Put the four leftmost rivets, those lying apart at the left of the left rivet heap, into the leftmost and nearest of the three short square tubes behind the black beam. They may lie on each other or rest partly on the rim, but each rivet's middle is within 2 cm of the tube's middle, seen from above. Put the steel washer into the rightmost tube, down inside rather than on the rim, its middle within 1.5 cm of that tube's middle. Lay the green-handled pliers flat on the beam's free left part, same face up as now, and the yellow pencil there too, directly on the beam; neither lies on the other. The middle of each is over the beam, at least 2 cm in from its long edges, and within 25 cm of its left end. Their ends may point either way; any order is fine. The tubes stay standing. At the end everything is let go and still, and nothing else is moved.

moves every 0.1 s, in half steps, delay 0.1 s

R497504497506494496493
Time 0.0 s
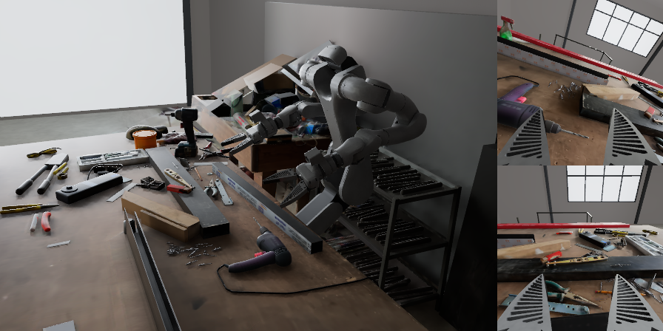C520 R470665757413537467465500594117e627627795 L515667638412537470458468585119e663622707

R492508493511488493493
R486510486515480488490
R483512483520476486495
R480508480520474486491
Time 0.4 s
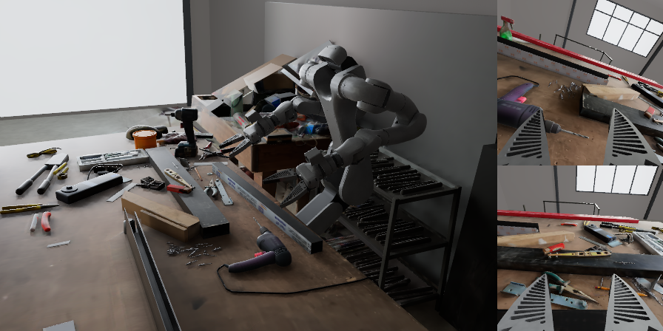C520 R469669756421548463454493589106e616637801 L515667638412537470458468585119e663622707

R480508478520472486494
R480508480522472487491
R477506481524472487494
R478508486520470490485
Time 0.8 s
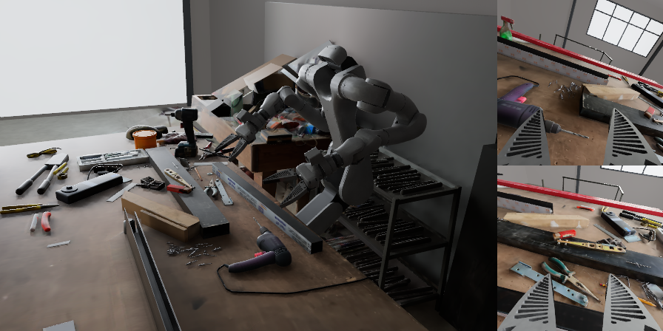C520 R466672753435562456437487576093e589652813 L515667638412537470458468585119e663622707

R483504494516484491489e356452629
R484508496519488488496e342412637
R483512500527482484495e318384632
R480514503533474480495e295362620
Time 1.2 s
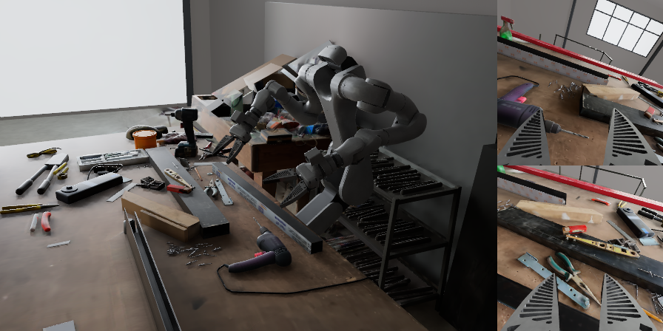C520 R465675749444569454427487567079e563646829 L515667638412537470458468585119e663622707

R471512504537468479491e288342598
R461508507538468482494e302326571
R459510507535468485491e337322539
R460510505532472488494e372322513
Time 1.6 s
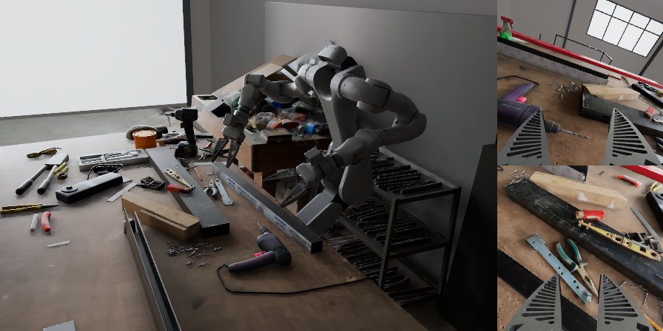C520 R462680748465584460413487548067e536624842 L515667638412537470458468585119e663622707

R471510498527474489491
R463500495524474492494
R454490486523470489492e380504431
R452490479526466488495e371482421
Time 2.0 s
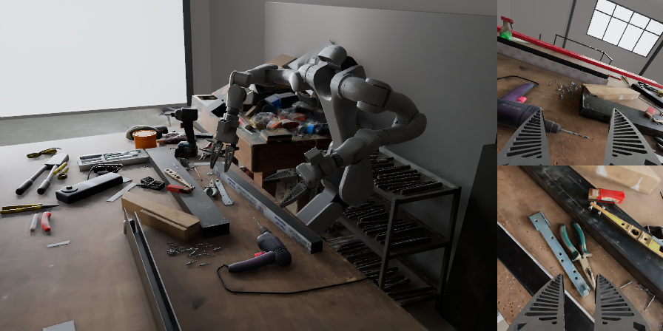C520 R463688750479592468407490534055e519609840 L515667638412537470458468585119e663622707

R453480477522470491500e387468431
R452476479524468492488e387452429
R452476485526468492488e395446430
R452472487524472494495e409446433
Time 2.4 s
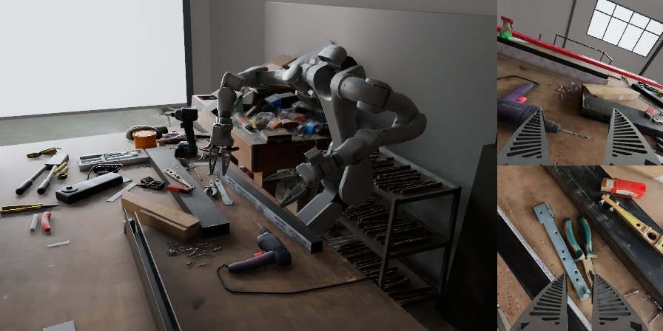C520 R462691747490596474402496522039e507609833 L515667638412537470458468585119e663622707

R454470492520476497500e427450444
R457470491515482499500e444456454
R464472483508488503500
R478490484506490500500
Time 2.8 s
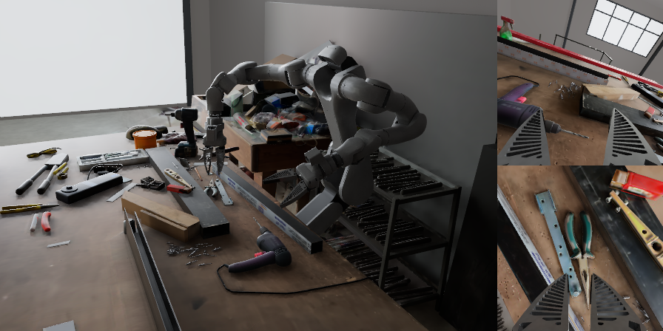C520 R456690747497599485400498509039e497603824 L515667638412537470458468585119e663622707

R490500488506490496500
R493496491503494497500
R494494494
R496498499
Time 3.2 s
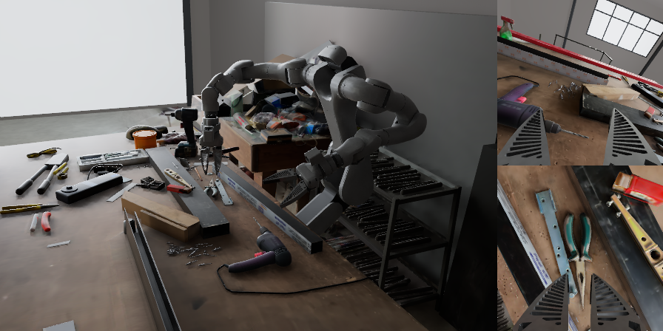C520 R455690745500599488400500505039e494601821 L515667638412537470458468585119e663622707

hold
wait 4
R497500486497500501500
R494502475493502502500
R497506467492502499500
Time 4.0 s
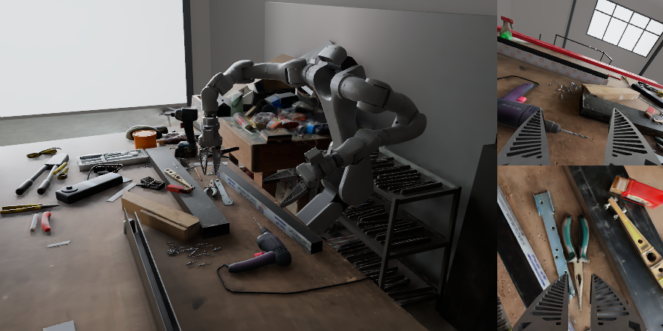C520 R454689743498599486400499505039e493602820 L515667638412537470458468585119e663622707

R501512468492502497500
R497508467492502499491
R499508468492502499491e497500497
R499508468492502499495e497496497
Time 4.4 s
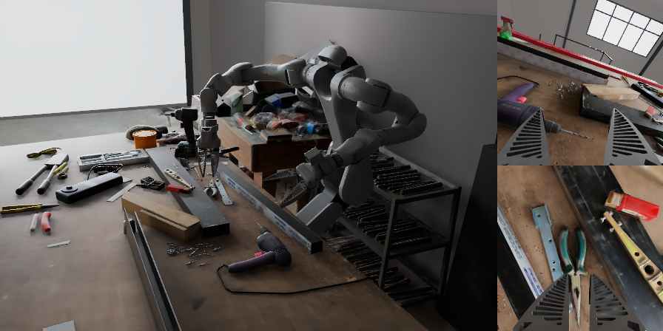C520 R453691737499598481400500507030e493604819 L515667638412537470458468585119e663622707

R489500466490502503500
R491502465491502501500
R499508468492504499500
R501512468492504499500
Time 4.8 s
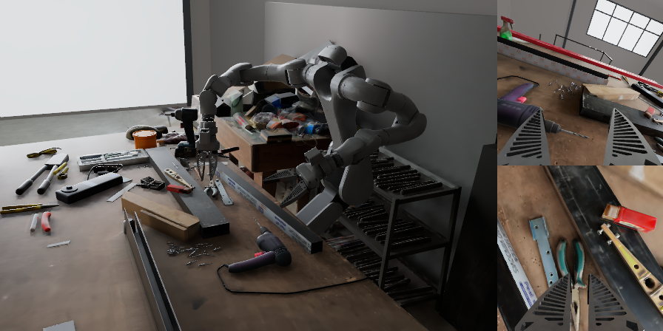C520 R451691731497597475400499509030e492605818 L515667638412537470458468585119e663622707

R501518473492502499500
R502524477494500498500e499500497
R503528480e495498492
R493522483
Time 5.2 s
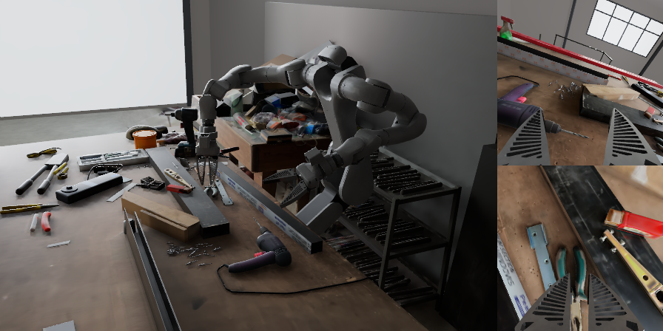C520 R451696727497596471400500509030e492607817 L515667638412537470458468585119e663622707

R498526487
R505528493
R503526497
R502520501
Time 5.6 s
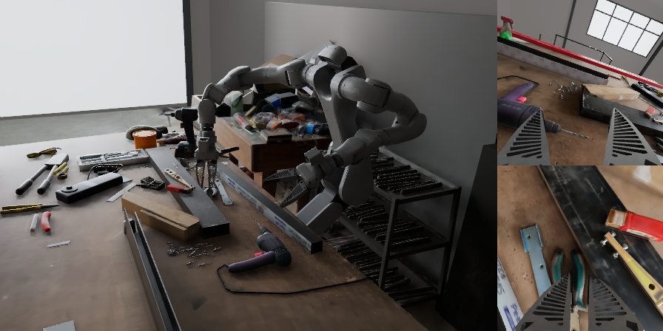C520 R451700725498596471400500509030e492608816 L515667638412537470458468585119e663622707

R500516500
R500512500e497490501
R500510500e497488501
R500500500
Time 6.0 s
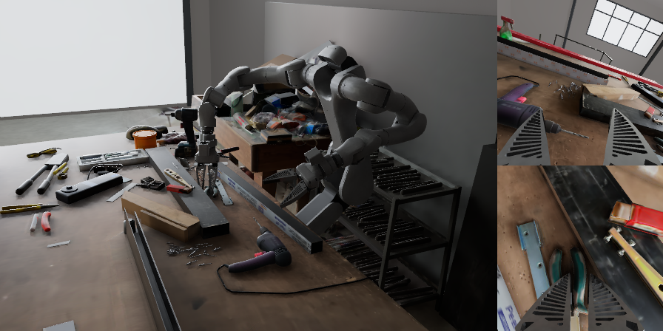C520 R451703725498596471400500509030e492608816 L515667638412537470458468585119e663622707

R500500500
R500492500
R502492501
R502494501
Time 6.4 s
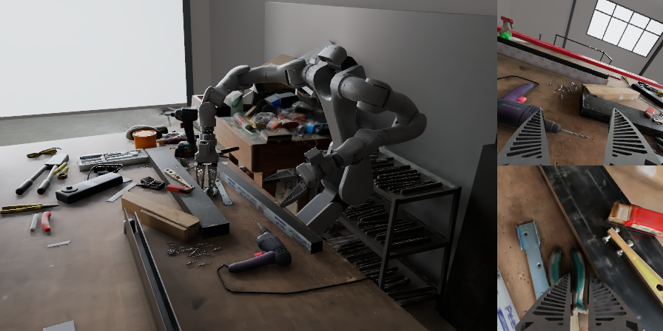C520 R450702725497596471400500509030e492607816 L515667638412537470458468585119e663622707

R504498499
R504498499
R504498499
R503498497
hold
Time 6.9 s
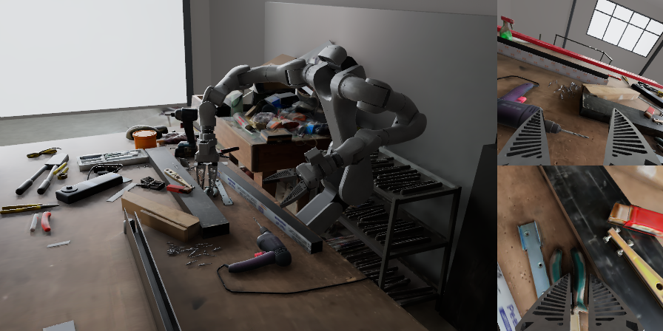C520 R451702725497596471400500509030e492606816 L515667638412537470458468585119e663622707

R499502497
hold
R500504500e495490496
R501504498501500498490e495490496
R495496496500500500490
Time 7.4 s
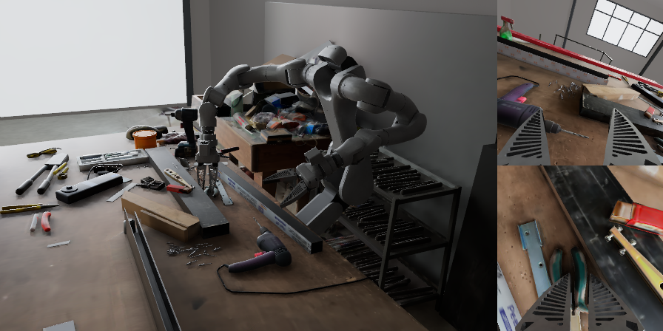C520 R451703725497596471400500510025e491606816 L515667638412537470458468585119e663622707

R501498496500500500483
R503500499500500500485
R502502501500500500486
R502502501500500500491
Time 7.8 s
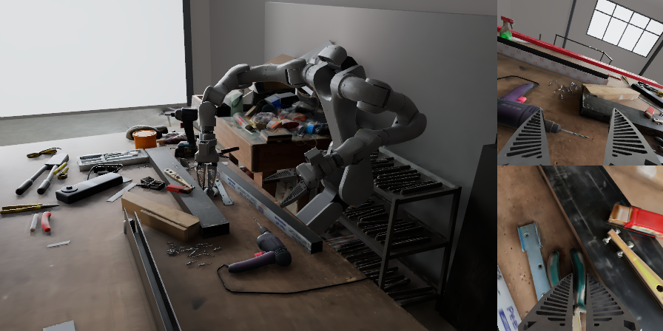C520 R451702725497596471400500509020e491605815 L515667638412537470458468585119e663622707

R500502500500500500491
R500484500500500500491
R500466500
R500438500
